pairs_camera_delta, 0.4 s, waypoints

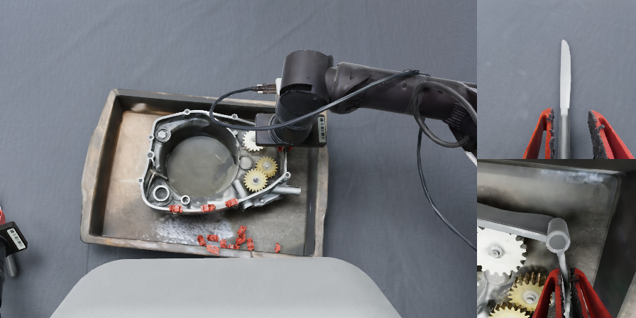R 77 -17 848, -4 33 94, 100 0 4, 5. L -407 100 828, -31 -49 81, 93 -34 15, 29. Camera 885, 4 -33 -94

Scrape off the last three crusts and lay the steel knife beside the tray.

R: position x=+0 y=+0 z=+0 rotation rx=+0.0 ry=+0.0 rz=+0.0 grip=-5 | L: position x=+1 y=+2 z=+2 rotation rx=-0.3 ry=+0.0 rz=+0.0 grip=+1
